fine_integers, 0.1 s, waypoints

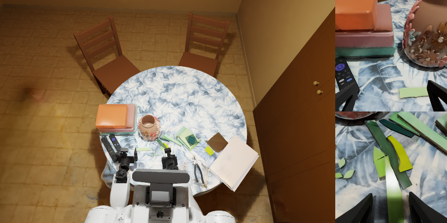R 427 -16 35, 67 19 -72, 26 -97 -1, 46. L 440 244 126, 92 -1 -40, 0 -100 1, 89. Camera 26 -16 1401, 49 1 -87, 3 -100 1
42674,-1575,3451,-27864,-3622,-11302,4600,43962,24394,12640,26207,82,17137,8878

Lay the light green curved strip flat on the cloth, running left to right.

42907,-1896,3419,-27964,-3598,-11419,4631,43861,24294,12439,26207,82,17137,8878
